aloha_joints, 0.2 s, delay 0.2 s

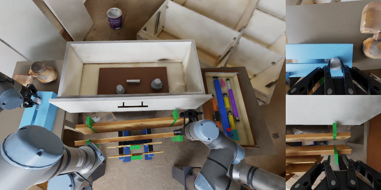R joints -34 -54 -144 -68 86 48, 266 -231 641, 10 1 -99, 13 -99 0, 52. L joints -40 -93 -114 -63 90 -41, 408 621 652, 0 0 -100, 100 1 0, 37. Camera 148 6 1476, 37 -1 -93, 4 -100 2
[-0.699, -1.630, -1.987, -1.100, 1.567, -0.721, 0.43, -0.598, -0.949, -2.506, -1.189, 1.494, 0.836, 0.60]

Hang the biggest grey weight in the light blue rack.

[-0.709, -1.641, -1.978, -1.095, 1.573, -0.730, 0.60, -0.598, -0.949, -2.506, -1.189, 1.494, 0.836, 0.59]
